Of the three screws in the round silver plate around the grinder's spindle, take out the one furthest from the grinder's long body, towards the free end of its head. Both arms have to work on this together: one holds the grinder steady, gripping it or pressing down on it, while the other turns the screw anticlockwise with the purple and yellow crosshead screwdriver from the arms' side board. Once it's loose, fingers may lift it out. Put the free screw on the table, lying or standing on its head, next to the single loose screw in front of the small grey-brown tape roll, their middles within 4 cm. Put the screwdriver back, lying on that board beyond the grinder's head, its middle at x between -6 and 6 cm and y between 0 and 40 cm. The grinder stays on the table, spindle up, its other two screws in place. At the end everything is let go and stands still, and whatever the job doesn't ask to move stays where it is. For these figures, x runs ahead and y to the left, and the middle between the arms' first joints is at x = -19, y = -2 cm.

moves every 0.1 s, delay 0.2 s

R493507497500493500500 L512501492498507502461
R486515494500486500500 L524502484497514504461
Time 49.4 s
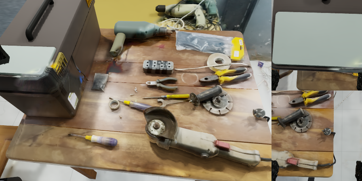C557 R585577306503589545599502489094 L409576327505588548599500489094

R479520491501479500500 L534504475495521506479
R475516491504475500500 L536505467494524508500
R479505496506480500500 L522504471495517507500
R478505498507479500500 L521506470495517507500
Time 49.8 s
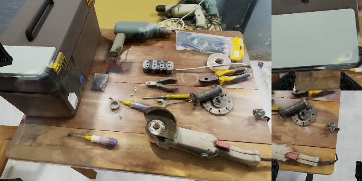C557 R581585302497591540600503502094 L419576324511589545596502471055

R476509499506477500500 L523508470494518508500
R480508498505480500500 L519508474494515507500
R478508498505479500500 L521509473494517508500
R477510498506477500500 L522512472494518509500
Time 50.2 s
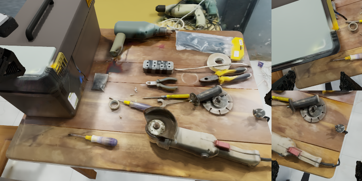C557 R576590300489591540598503519094 L429578318515591539588506452055

R479508497505481501500 L517510475495515507500
R478509496505479501500 L518513475495516507500
R477510497506477501500 L519515476495517508500
R479508497505480501500 L515513478496515507500
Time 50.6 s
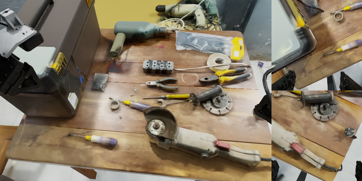C557 R572594299483590539594503534094 L436581313516593533579508439055

R477510497505479502500 L516516480496517507500
R476511498505477502500 L517520482496518508500
R479509497505481502500 L514517485497515507500
R478510497505479502500 L516521488497517507500
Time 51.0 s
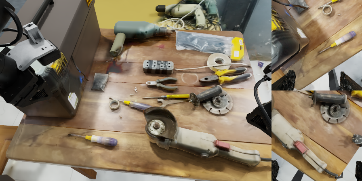C557 R567600298475590536586503550094 L444586307516595525566509425055

R476512497506477502500 L518526493498519507500
R479509497505481502500 L514522496498516506500
R478511496504480502500 L517526497498518506500
R477512497505478502500 L517529499499520506500
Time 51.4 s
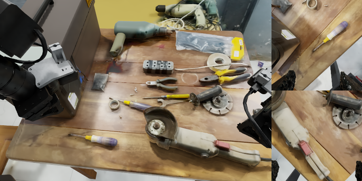C557 R562605296469590531576504565094 L449593302513597518551509414055

R479510497504481503500 L514525498499517505500
R479511497504480503500 L513529499498519505500
R478513498504479503500 L513532501498521505500
R480511498503483503500 L510527499498518505500
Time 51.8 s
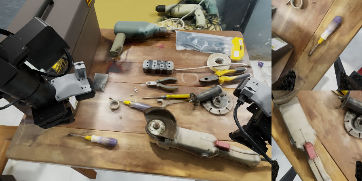C557 R558609295464589528565502576094 L453601302511598514537509407055

R481513498502482503500 L510531499498520505500
R481513499502482504500 L510533500498522505500
R479516498501480504500 L509539499497525506500
R479517497501480504500 L509541500496526506500
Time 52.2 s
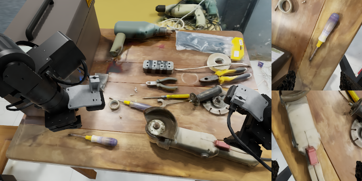C557 R554614295460589524552501585094 L455611302508599509519508402055

R480514498502482504500 L508537500497524505500
R482512498502483504500 L506532500497523504500
R485507498502487504500 L505522499498517503500
R485509498501490504500 L503518499498514502500
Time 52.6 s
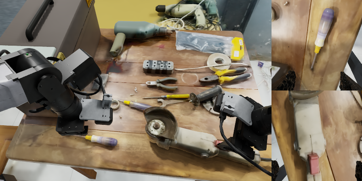C557 R550620294457589517538501592094 L457623302503600504497504400055

R484511498500493504500 L502516498498512502500
R483513497499494504500 L500517496497512503500
R486509498499495504500 L499514496497509503500
R487506499500497504500 L499512495497507503500
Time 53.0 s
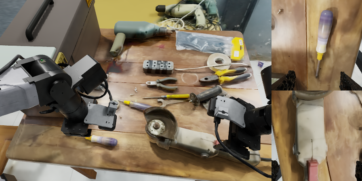C557 R547624295456588515531500595094 L458628303502600503487503401055

R488506499500498504500 L499511495498506502500
R487507497499498504500 L498512495498505502500
R488507497498499504500 L498513495497504503500
R488506498498499504500 L498513496497504503500
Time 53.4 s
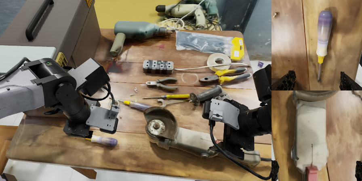C557 R546626295455588515529498596094 L459630303502600503482503402055

R489506498498500504500 L498511496498504503500
R491504497497500504500 L497509495498503502500
R492502496497500503500 L497506495498503502500
R493501496497499503500 L497504495498503502500
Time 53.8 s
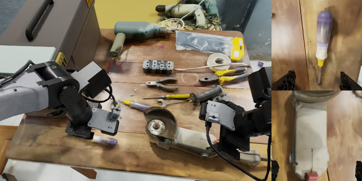C557 R544628296455588516529498596094 L459633304501600502481502402055

R493500495497499503500 L497503495498503502500
R493500495497499503500 L496503494498502502500
R494500495498499503500 L496503494498502502500
R494500495498499503500 L497503495498501502500
